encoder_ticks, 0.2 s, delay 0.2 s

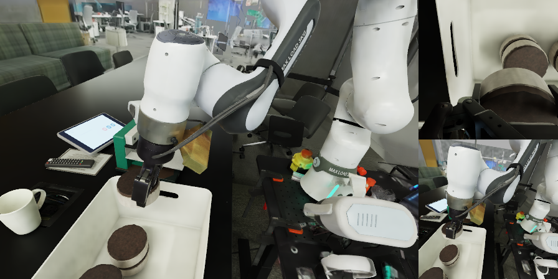R joints -12 18 34 -126 -28 149 45, 550 222 215, 17 -1 -99, 4 100 0, 78. Camera 429 561 583, -1 -86 -52, -99 -6 13
1916,2257,2435,614,1725,3744,2561,78

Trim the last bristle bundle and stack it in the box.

2065,2440,2315,723,1579,3794,2714,38
